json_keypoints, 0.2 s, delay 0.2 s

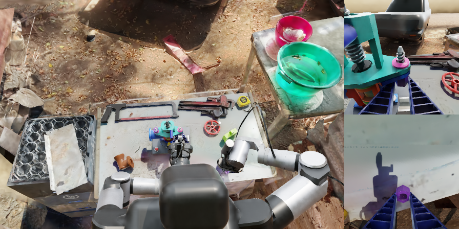R 249 -265 23, -1 0 -100, -31 -95 1, 24. L 430 -32 138, 98 -7 -18, -7 -100 0, 25. Camera 18 17 1204, 44 -1 -90, -6 -100 -2
{"right": {"points": [250.5, -265.0, 143.3, 256.0, -244.6, 23.2, 242.3, -286.0, 23.5]}, "left": {"points": [311.7, -24.4, 159.0, 428.1, -54.7, 138.0, 431.1, -10.2, 137.9]}}

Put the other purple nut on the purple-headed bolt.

{"right": {"points": [260.3, -252.8, 226.6, 266.3, -239.4, 106.6, 254.8, -267.4, 106.7]}, "left": {"points": [311.6, -24.5, 158.9, 428.4, -47.3, 137.9, 430.4, -17.6, 137.9]}}
